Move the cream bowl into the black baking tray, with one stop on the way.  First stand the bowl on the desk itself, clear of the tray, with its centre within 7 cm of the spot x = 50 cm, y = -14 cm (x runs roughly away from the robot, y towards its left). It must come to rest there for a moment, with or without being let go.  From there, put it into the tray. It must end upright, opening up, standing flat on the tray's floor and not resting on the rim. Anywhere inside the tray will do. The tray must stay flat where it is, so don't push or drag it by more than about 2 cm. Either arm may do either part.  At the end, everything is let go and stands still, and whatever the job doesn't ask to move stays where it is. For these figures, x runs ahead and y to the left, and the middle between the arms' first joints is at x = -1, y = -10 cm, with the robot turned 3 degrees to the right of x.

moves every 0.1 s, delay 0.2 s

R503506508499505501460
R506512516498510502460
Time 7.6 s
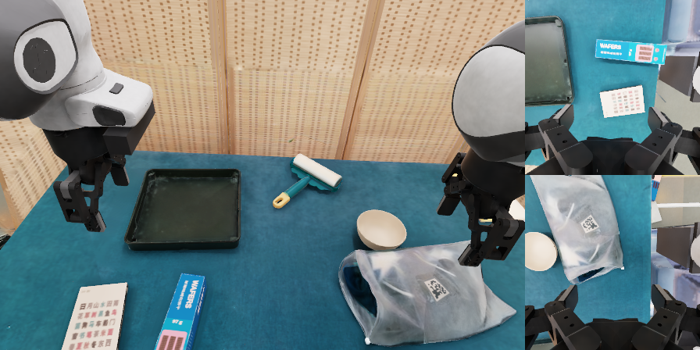C541 R573594325499600499491499400085e565509207 L447591335499600503495503400085e440509215

R510518526497513503461
R511519530496515503471
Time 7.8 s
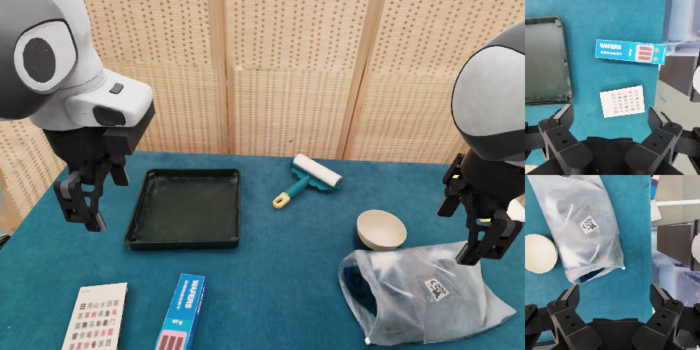C541 R574597327497600498484498401071e565507212 L447591335499600503495503400085e440509215

R507512521497510502481
R507512520497510502491
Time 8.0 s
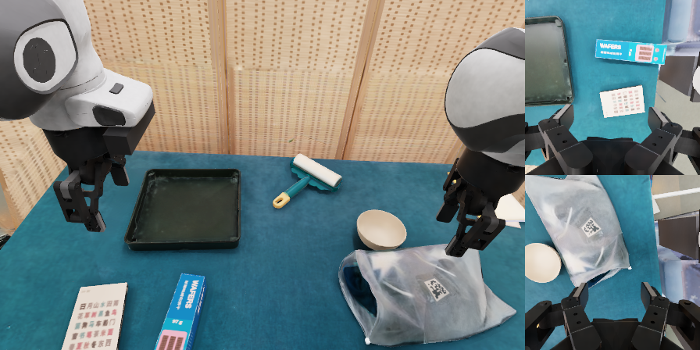C541 R577601333495600496473495404051e565504221 L447591335499600503495503400085e440509215

R508513523498514502500
R509513521498510502500
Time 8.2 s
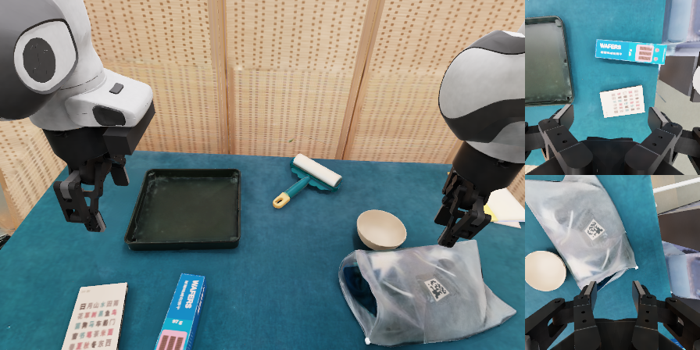C541 R578603336494600495468493405042e565502227 L447591335499600503495503400085e440509215

R508515522497510502500
R507514523497514503500
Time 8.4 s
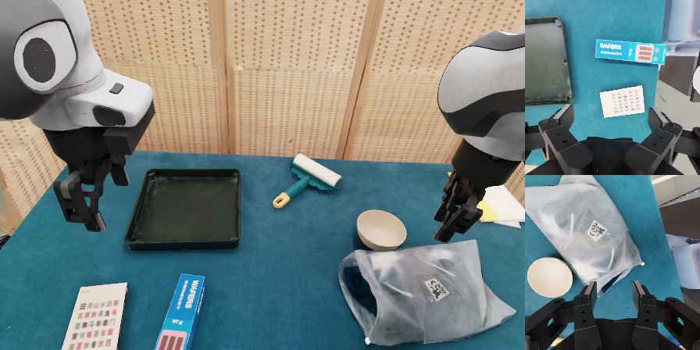C541 R581607342491599493458490410042e566501234 L447591335499600503495503400085e440509215

R508512521498511502500
R509516522497510502500
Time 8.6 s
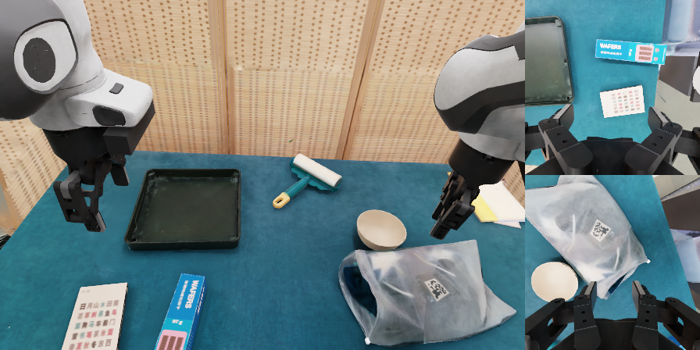C541 R581609344489599493452489413042e567501240 L447591335499600503495503400085e440509215

R508514523497514502500
R508512521498511502500
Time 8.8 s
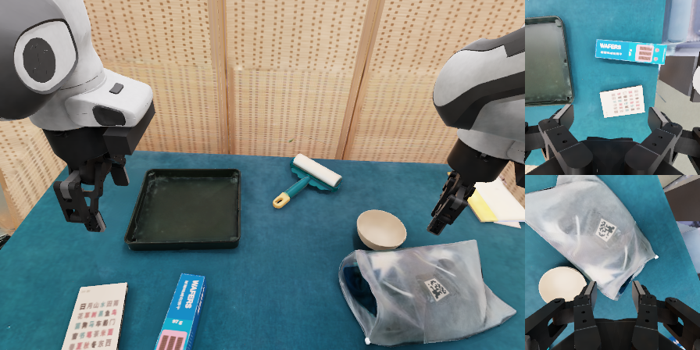C541 R583612349487599492445486418042e568501247 L447591335499600503495503400085e440509215

R509515522498510502500
R507514523497513503500
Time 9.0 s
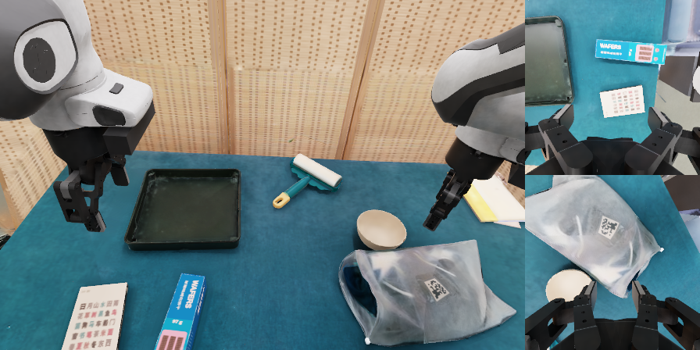C541 R586616355484598491436483425042e570502254 L447591335499600503495503400085e440509215

R507513521497510503500
R509516522497511503500
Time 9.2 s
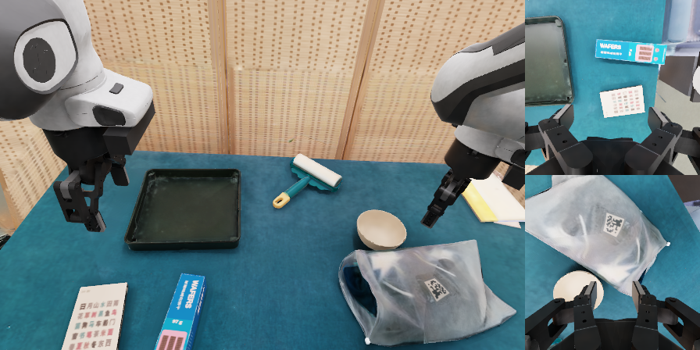C541 R587618358482598491430481432042e571503261 L447591335499600503495503400085e440509215

R508514523497514502500
R508511520498510502500
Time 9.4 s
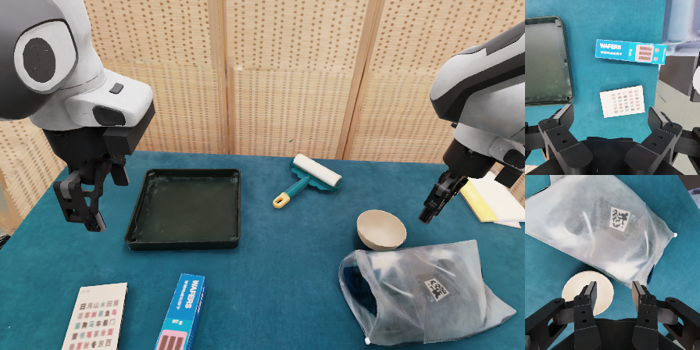C541 R588621362480597491426478436042e572504266 L447591335499600503495503400085e440509215

R508515522497510502500
R508515524497514503500
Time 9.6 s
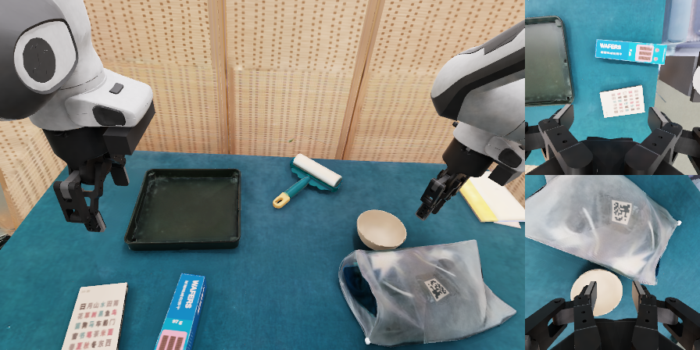C541 R591625367477597491420476445042e574506272 L447591335499600503495503400085e440509215

R508513521498510502500
R508517520497510502500
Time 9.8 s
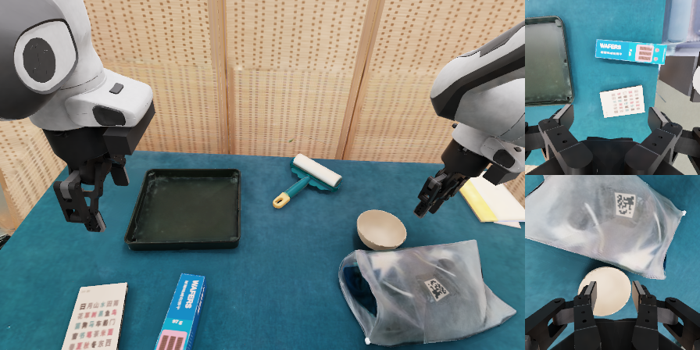C541 R592628372474596492415473454042e576509277 L447591335499600503495503400085e440509215

R506517521497514503500
R506515520498511502500
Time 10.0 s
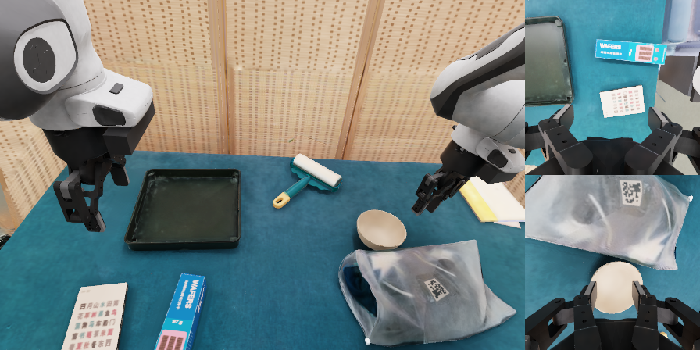C541 R594631374473596492414472458042e577511282 L447591335499600503495503400085e440509215

R504518515498509502500
R501514512498509502500
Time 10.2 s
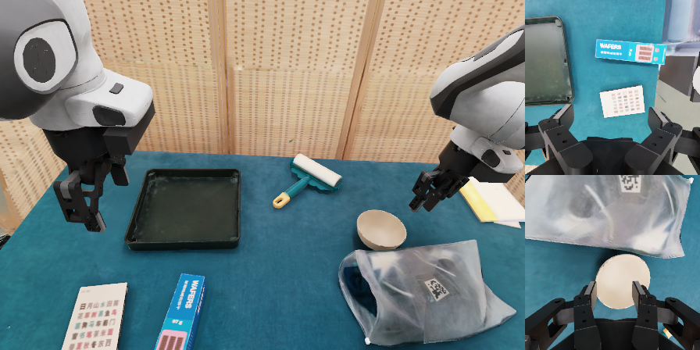C541 R596636380470595492410469469042e578514287 L447591335499600503495503400085e440509215

R501516512498508502500
R503516511498507501500
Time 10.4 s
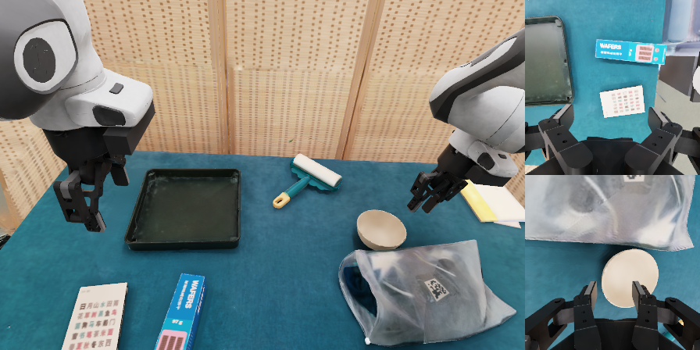C541 R595638382468594493409467476042e579517290 L447591335499600503495503400085e440509215

R501507506499504501500
R499504503
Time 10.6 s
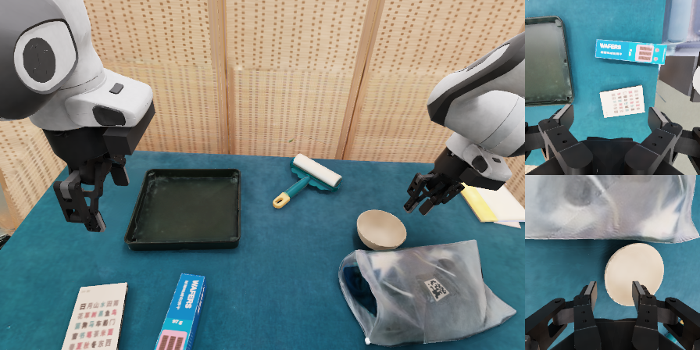C541 R596641383467594493408466480042e580519292 L447591335499600503495503400085e440509215

R498506501500501500500
R498509502
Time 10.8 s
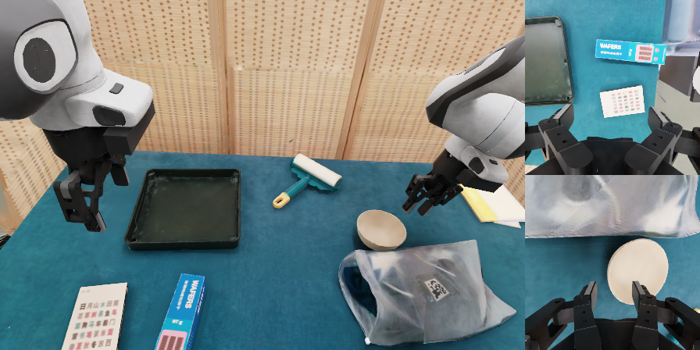C541 R596642384466594494408466482042e580520294 L447591335499600503495503400085e440509215

R498509502
R498507501500501500500
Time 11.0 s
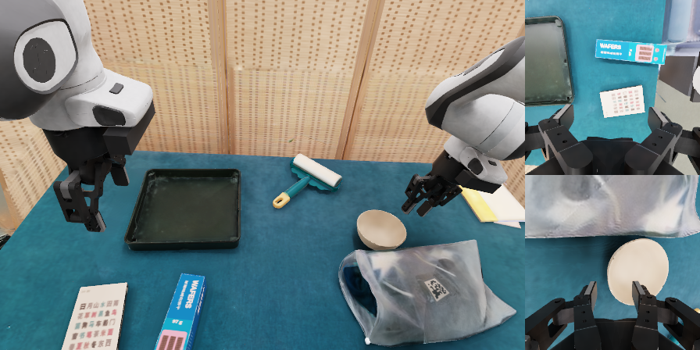C541 R596644385466594494408466483042e580520294 L447591335499600503495503400085e440509215

R499507501
R498507501500501501500
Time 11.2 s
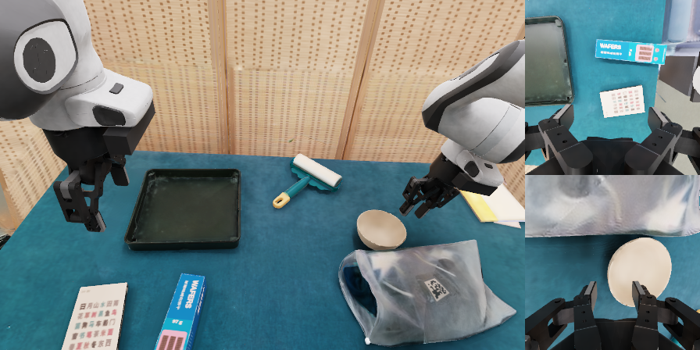C541 R595645385466594494408466483042e580521295 L447591335499600503495503400085e440509215

R498505501
hold
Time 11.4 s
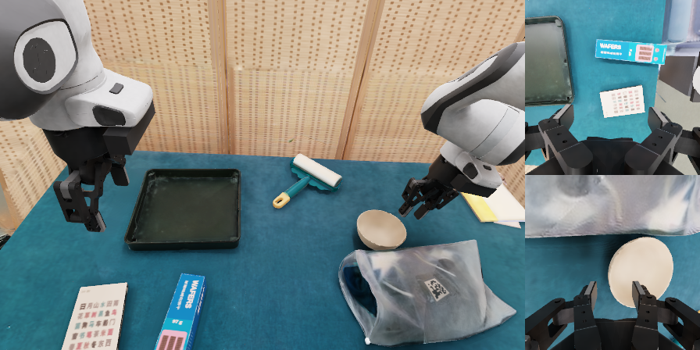C541 R595647385466594494407466484042e580521296 L447591335499600503495503400085e440509215

hold
hold
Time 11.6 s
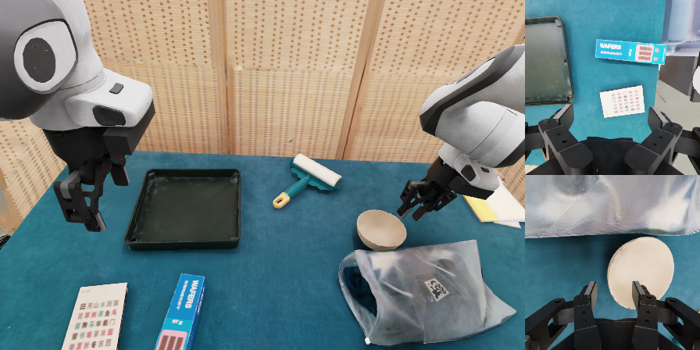C541 R595647385466594494408465484042e581522296 L447591335499600503495503400085e440509215

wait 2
R499505500
R498510500
R496518501
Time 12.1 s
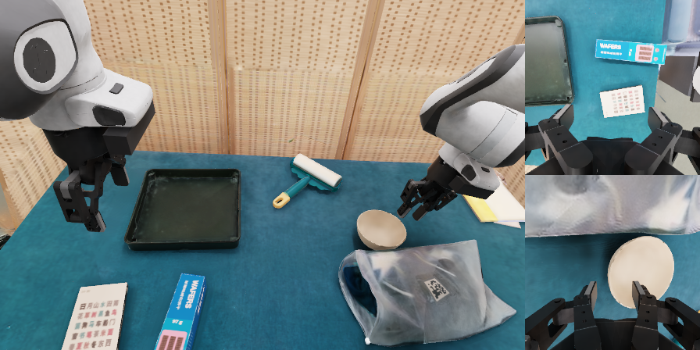C541 R595648385465594494408465484042e581522296 L447591335499600503495503400085e440509215

R494522501
R494523501
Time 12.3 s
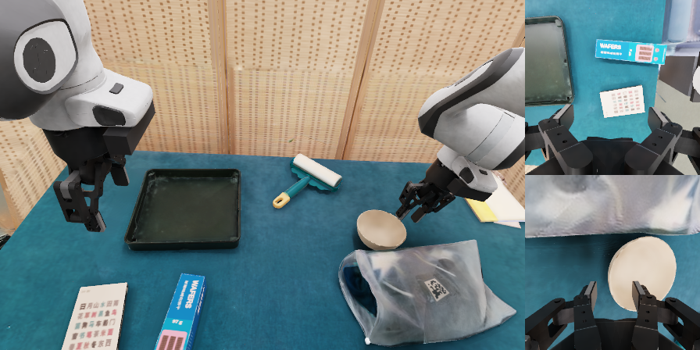C541 R594650385465594494408465484042e581523297 L447591335499600503495503400085e440509215

R495522500
R496516500
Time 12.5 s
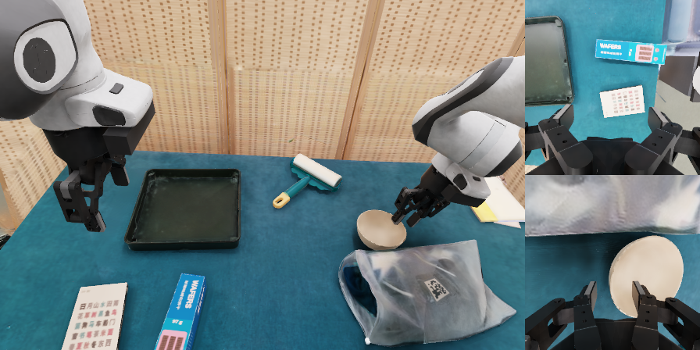C541 R592656385465594494408465484042e581525300 L447591335499600503495503400085e440509215

R497512500
R498506500500500499460
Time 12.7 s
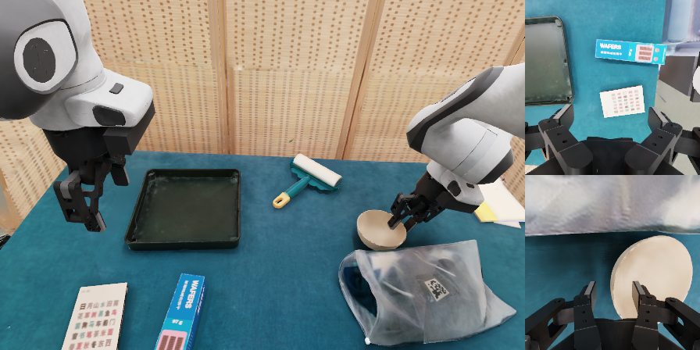C541 R592660385465594494408465484042e581527301 L447591335499600503495503400085e440509215

R499505500500500499460
R499502500500500499461
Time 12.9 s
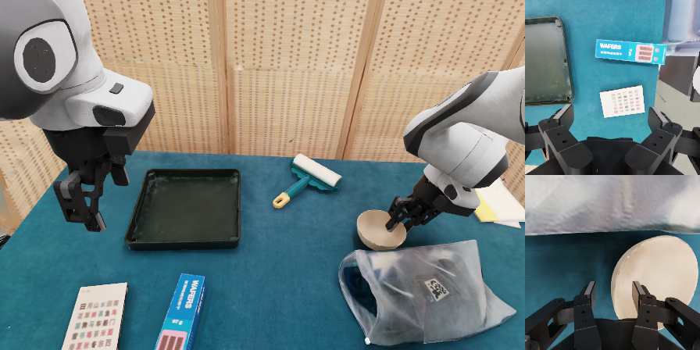C541 R591661385465594494408465484040e581528302 L447591335499600503495503400085e440509215

R500501500500501500472
R500500499500501500482
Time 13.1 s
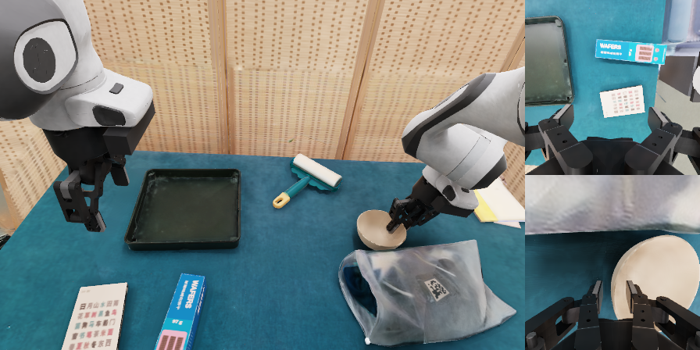C541 R591662385466594494408465484023e581528302 L447591335499600503495503400085e440509215

R500500499500500500491
R501503499500500499493
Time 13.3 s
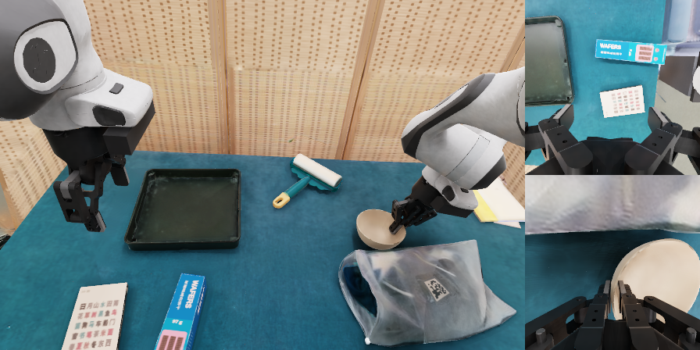C541 R591661385465594494408465485007e581528302 L447591335499600503495503400085e440509215

R501503499500500499493
R501496499500500499493
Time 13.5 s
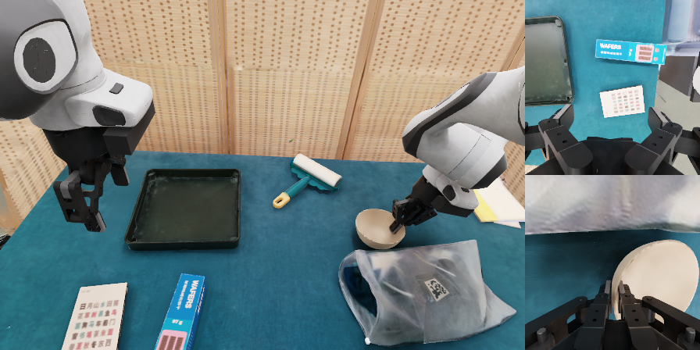C541 R591661385465594495408465484007e581528302 L447591335499600503495503400085e440509215

R501490499
R501479499
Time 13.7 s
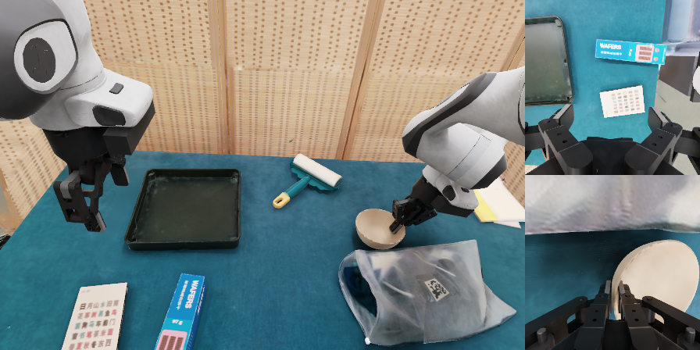C541 R591661385465594495408465484007e581527302 L447591335499600503495503400085e440509215

R500471499
R500472499
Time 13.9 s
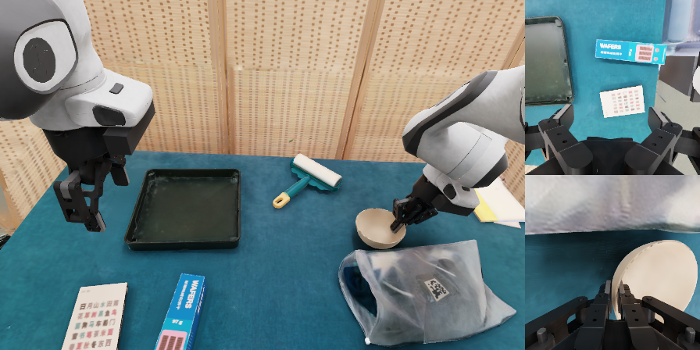C541 R591658385466594495407466484006e580526300 L447591335499600503495503400085e440509215

R500479498
R500491498
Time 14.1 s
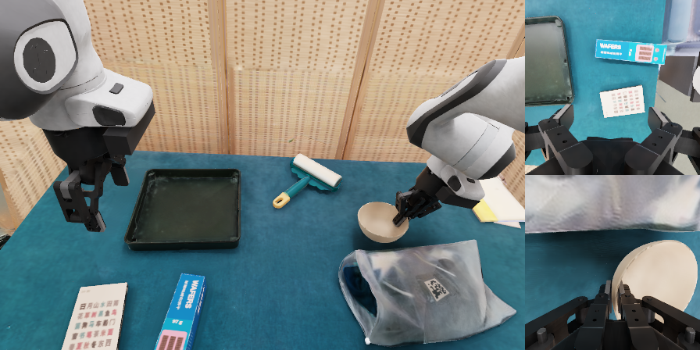C541 R591652386466594495407465484006e580523298 L447591335499600503495503400085e440509215

R500496499
hold
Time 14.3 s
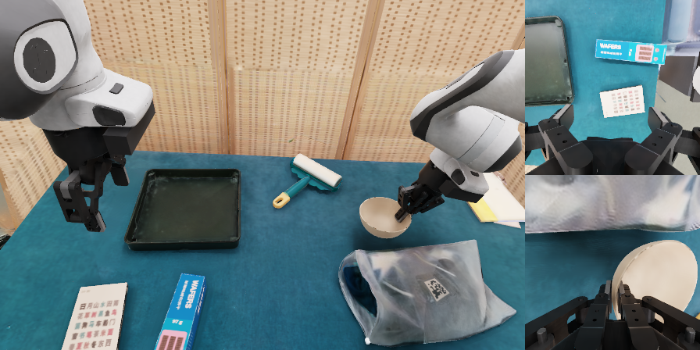C541 R591650385466594495407465484006e580522297 L447591335499600503495503400085e440509215

hold
hold
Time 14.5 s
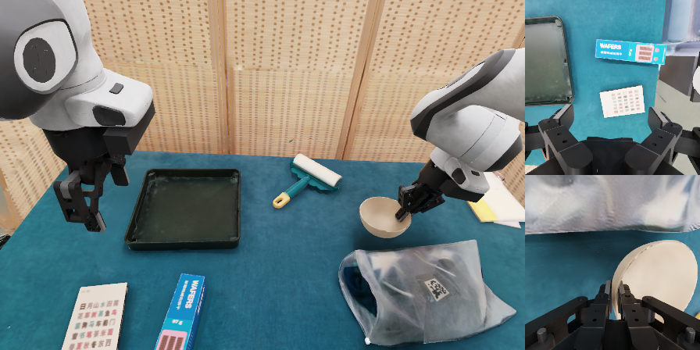C541 R591650385466594495407466484006e580522297 L447591335499600503495503400085e440509215

hold
hold
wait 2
